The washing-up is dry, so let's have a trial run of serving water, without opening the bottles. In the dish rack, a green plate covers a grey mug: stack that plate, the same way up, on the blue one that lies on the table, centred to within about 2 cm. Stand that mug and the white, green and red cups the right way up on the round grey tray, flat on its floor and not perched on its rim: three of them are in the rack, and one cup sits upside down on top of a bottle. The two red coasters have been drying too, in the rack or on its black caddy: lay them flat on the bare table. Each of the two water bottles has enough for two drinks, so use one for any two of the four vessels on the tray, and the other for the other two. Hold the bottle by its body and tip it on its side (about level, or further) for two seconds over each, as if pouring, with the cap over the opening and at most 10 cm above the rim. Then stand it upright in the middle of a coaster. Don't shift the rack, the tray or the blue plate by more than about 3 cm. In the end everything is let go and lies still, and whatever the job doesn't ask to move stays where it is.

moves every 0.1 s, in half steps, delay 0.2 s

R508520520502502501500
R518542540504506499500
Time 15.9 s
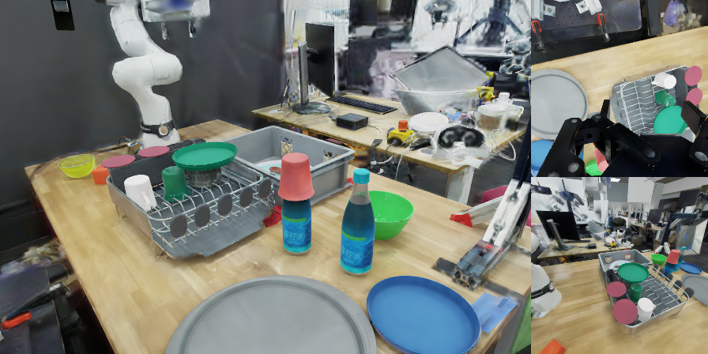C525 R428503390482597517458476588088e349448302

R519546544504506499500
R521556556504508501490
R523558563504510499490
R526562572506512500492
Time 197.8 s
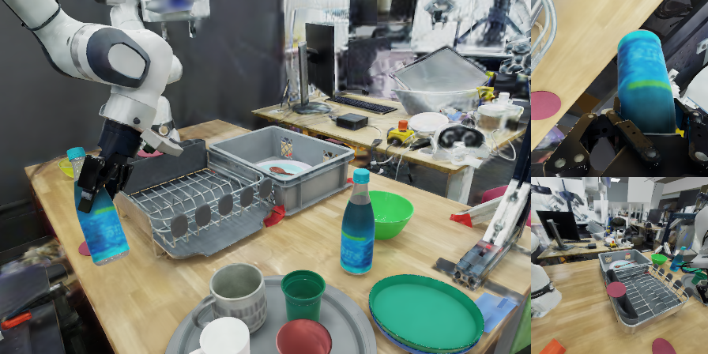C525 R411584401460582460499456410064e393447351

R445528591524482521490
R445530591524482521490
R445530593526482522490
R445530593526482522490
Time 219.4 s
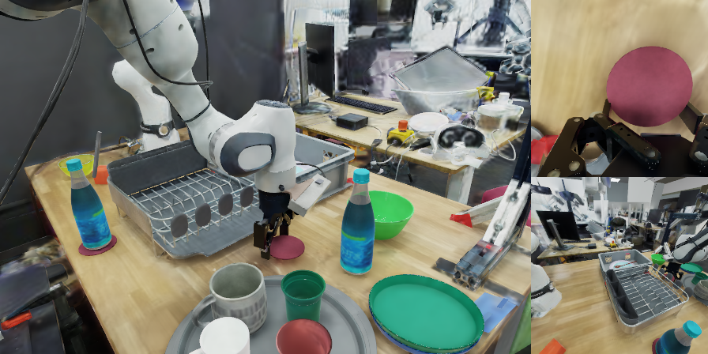C525 R500630422497600502448500414085e432485370

R504502501
hold
R499496497
R499496497
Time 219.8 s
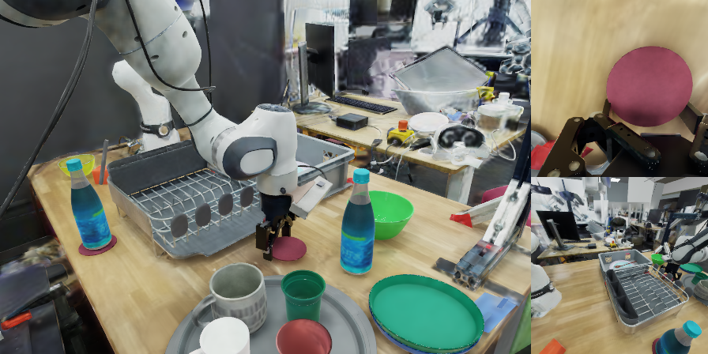C525 R501631423497600503448501415085e433487371

R497496497
R497496497
R497496497
R497498497
R497496497
R497498497
R497498497
R497496497
R497496497
R497498497
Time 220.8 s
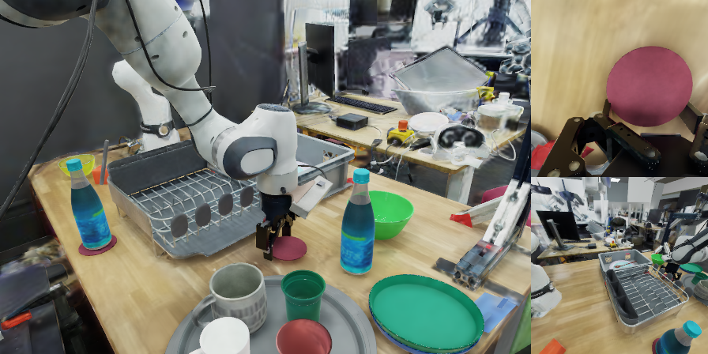C525 R502631424497600502448501415085e433487371

R497498497
R497498497
R497498497
R498498499
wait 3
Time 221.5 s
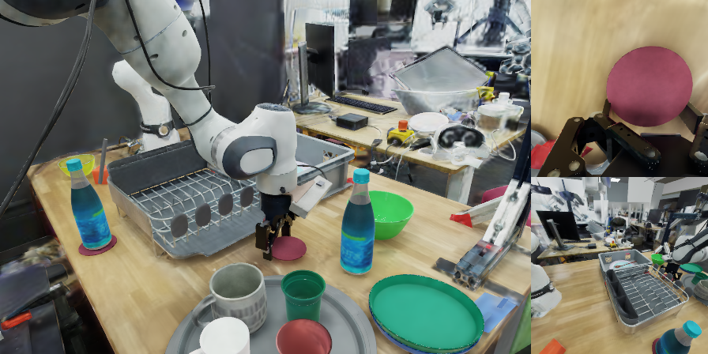C525 R501631423497600502448501415085e433487371

hold
R500502500
R500504500
R500506500
R500506500
R500506500500500500514
R502504501
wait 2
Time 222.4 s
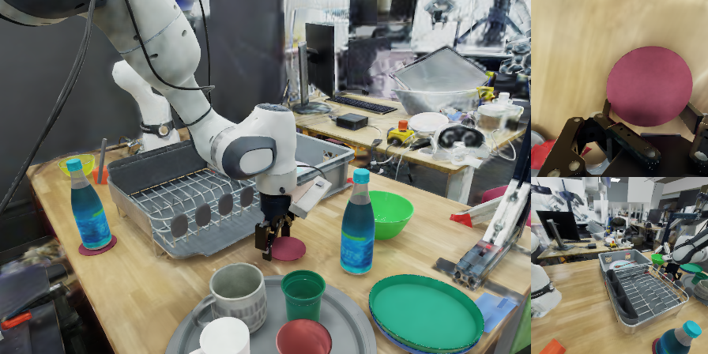C525 R501631423497600502448500415087e432487371

R496470501
R491438501
R488402479504508501500
R484376454507518504500
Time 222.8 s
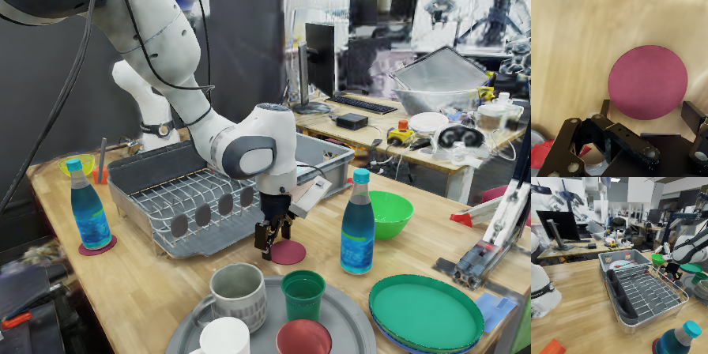C525 R501630423498600502448501415088e432485370

R483378420513530511500
R486388394518538515500
R490404382522542516500
R492416381524542517500
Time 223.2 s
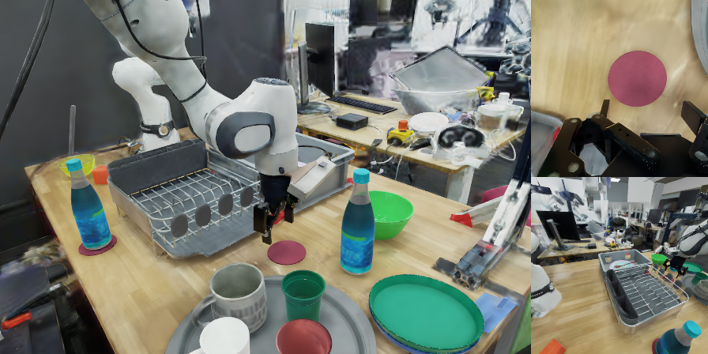C525 R503616418499600507440505420088e429475364

R499428398526536517500
R505436413526532515500
R507444435525526515500
R519450445525522515500
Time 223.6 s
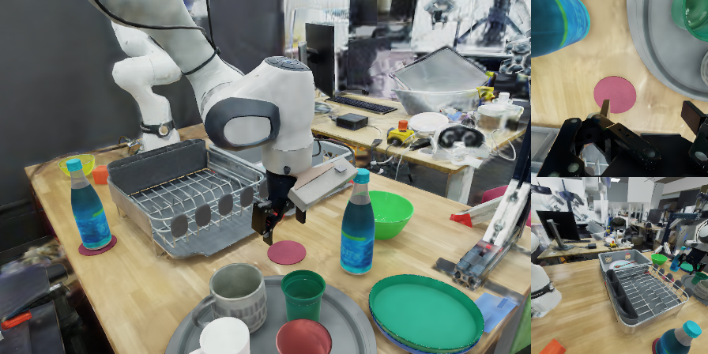C525 R506603398495598519421508439088e427464350

R531454452526520515500
R541458455527518514500
R558460461529516514500
R572464468532516513500
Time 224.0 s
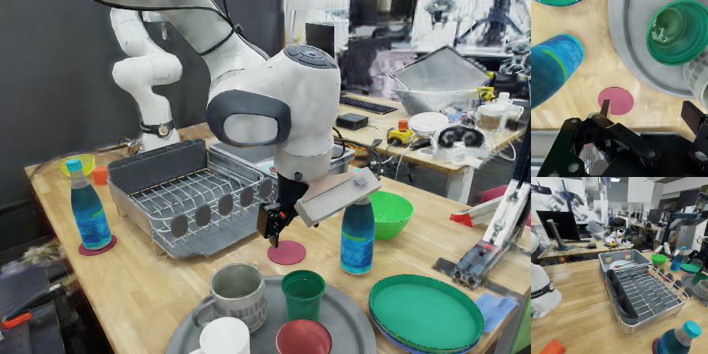C525 R510598389493596528414509449088e427461343

R582468477533516514500
R594478490537516515500
R602490503538518517500
R590498514533514514500
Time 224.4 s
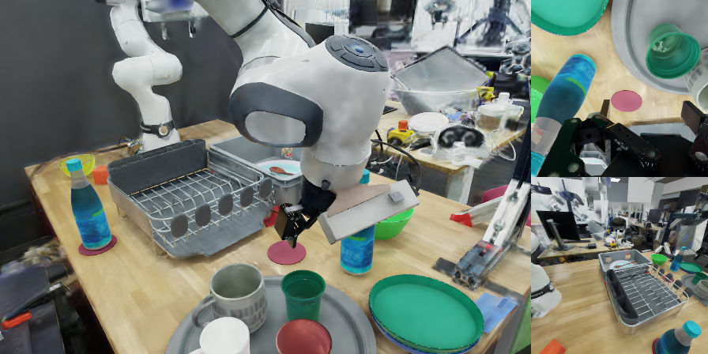C525 R518592380491592539409508460088e430462336

R590508535533516514500e573578472
R584512552533516514500e571582478
R577512558533516515500
R570512556529516514500
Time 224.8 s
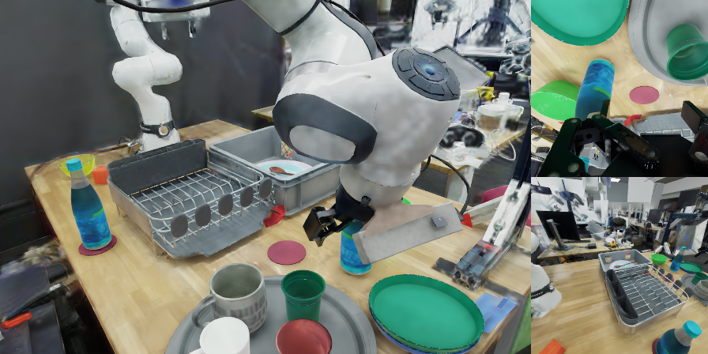C525 R529591379490585552405507470088e437469332

R561512550525514513500
R551508547522512510500
R545504543520508509500
R538502538518506508500
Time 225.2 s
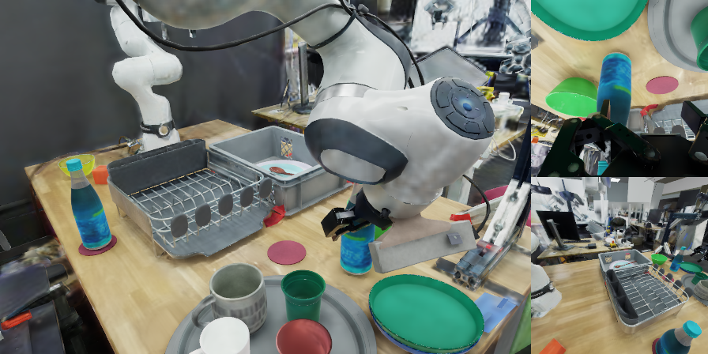C525 R537593385489579561402503479088e444476330

R535500533517506506500
R532500530517506506500
R530500529517506506500
R528500531517506506500
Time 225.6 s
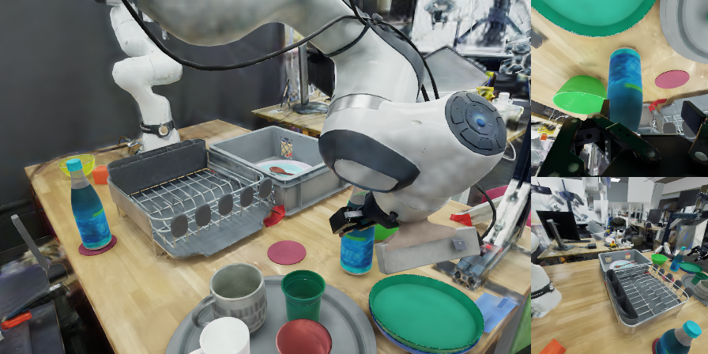C525 R540594388490576564402501482088e447481330

R525500526513504505500
R520498522511502504500
R515496518511500504500
R513496517510500501500
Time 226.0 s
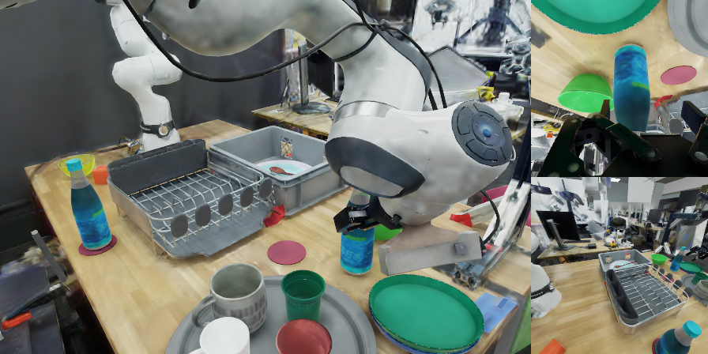C525 R543595390490574566401500485088e448483330

R511496517510500501500
R511496517510500501500
R511498512508500501500
R508500507
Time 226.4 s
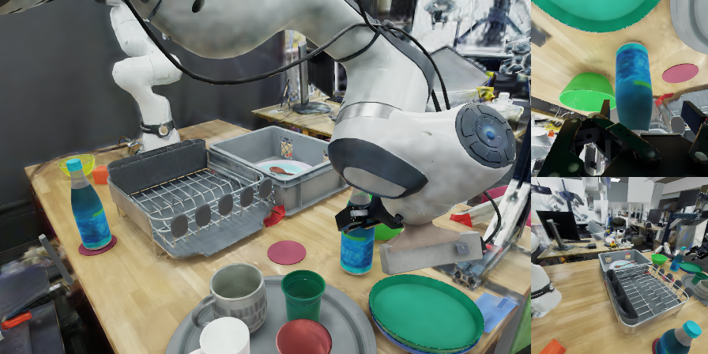C525 R543594391490573568401499485088e448484330

R505502504
hold
hold
hold
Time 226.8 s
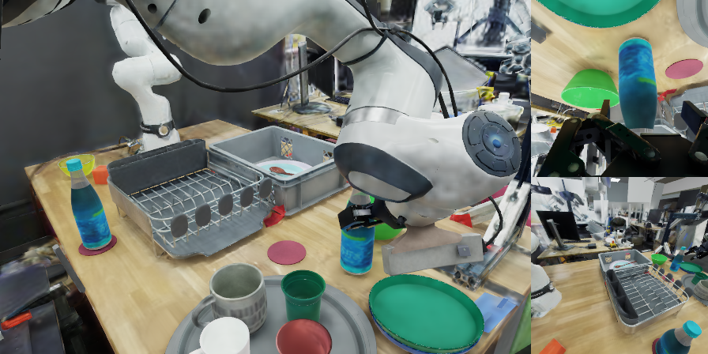C525 R545594392489571570401499486088e449486330

R496498499
R496498499
R496498499
R494520519
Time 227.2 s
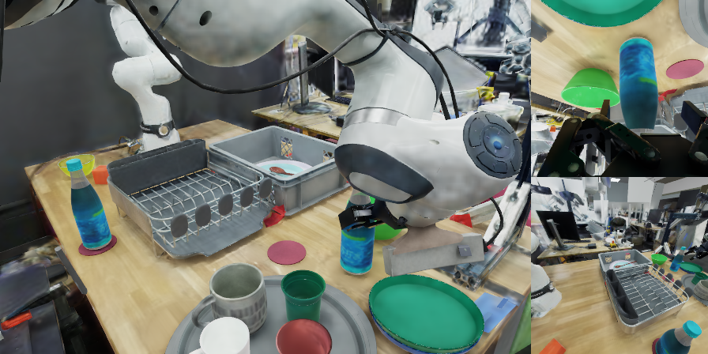C525 R545594392490571570401500485088e450487330

R491540539
R489562557
R493576570
R503568560
R508560551495502496500
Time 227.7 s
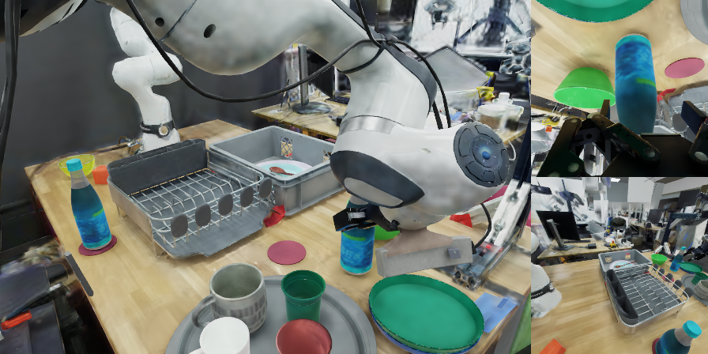C525 R542598397488569571401498484088e450489331

R512552544496504494500
R516542535498504495500
R516536529498504495500
R516526520498504495500
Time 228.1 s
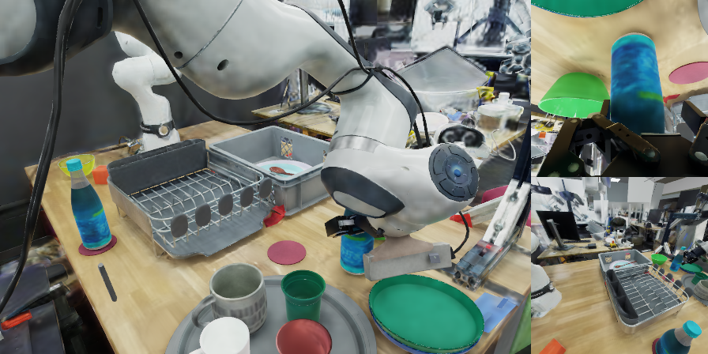C525 R540606404487569571401498483088e452494335

R516518514496504494500
R516512508496504494460
R515508505496504494460
R513508505495504496460
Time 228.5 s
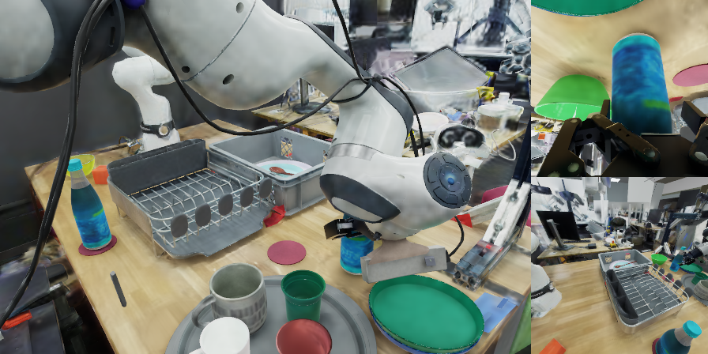C525 R541609407487569571401498484087e453497336

R511508504495504496460
R509510503495504496460
R509510503495504496460
R509494503495504496460
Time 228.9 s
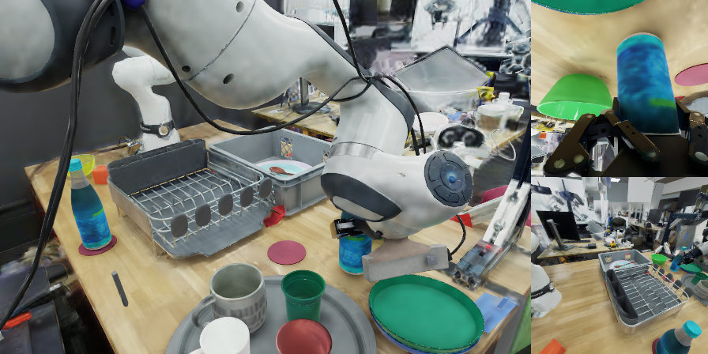C525 R541609407487569571401499484066e453497336

R509476503495504496490
R508438503495504496490
R506402502
R502410501
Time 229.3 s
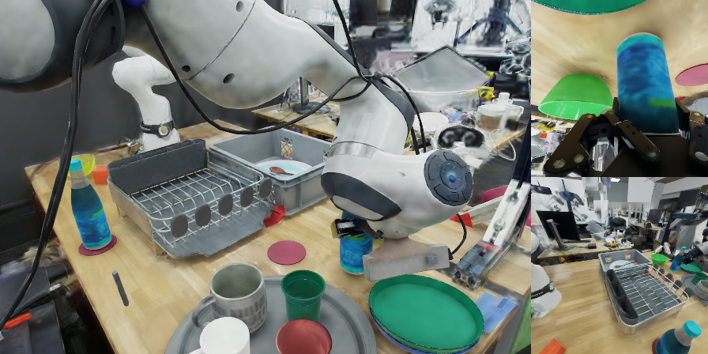C525 R542607407488569571401500484066e452495336

R492434499
R480464497494500504490
R474486495496500507490
R476494496496500507490
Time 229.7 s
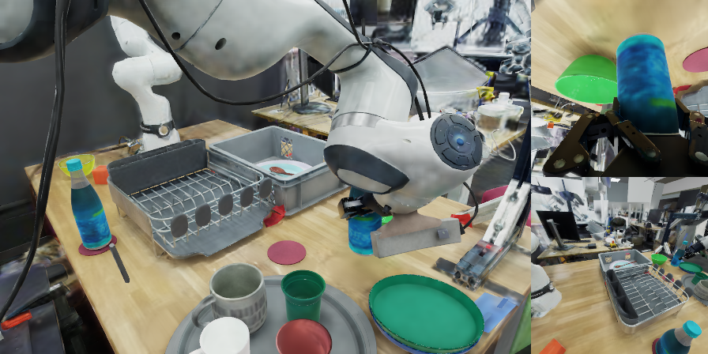C525 R546597408492570571401503485066e451491336

R479494495496500507490
R482490496496500505490
R489488496
R493492496
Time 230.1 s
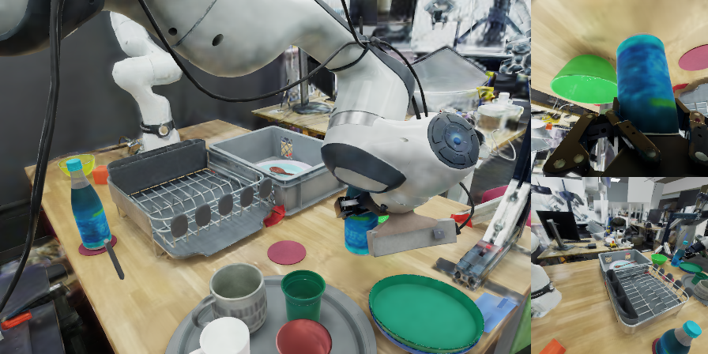C525 R544597408490570571401501485066e450490336

R498498495
R499504496
R501506498
R503506499
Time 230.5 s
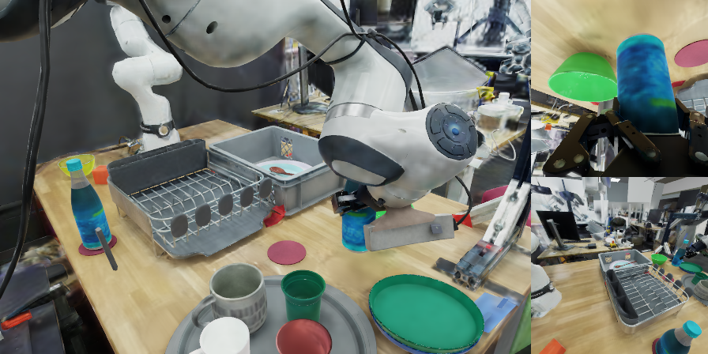C525 R542595407489570570401500485066e449488336

R502504501
R504502501
R504502501
R504502501
R504502501
R504502501
R504502501
R504502501
R504502501
R504502501
R504502501
R504502501
R504500501
R504500501
hold
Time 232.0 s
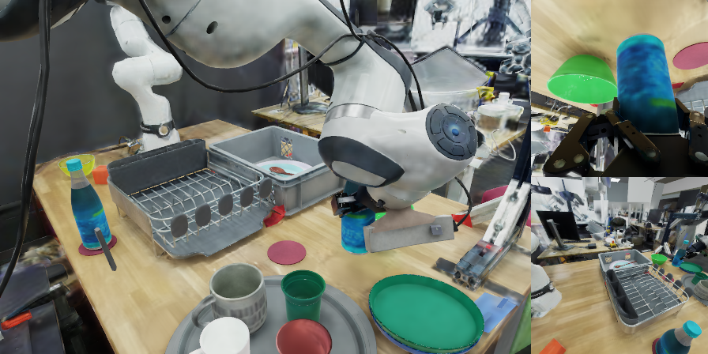C525 R542596407489571570401499485066e449488336

hold
hold
hold
hold
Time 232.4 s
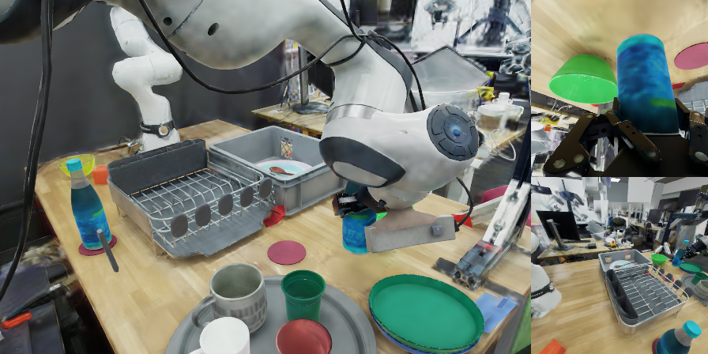C525 R543596407489571570401500485066e449488336

R489482471487500502490
R480462440474500502490
R473448419463500502490
R463434409459502503490
R455434410461504503490
R447440408459506503490
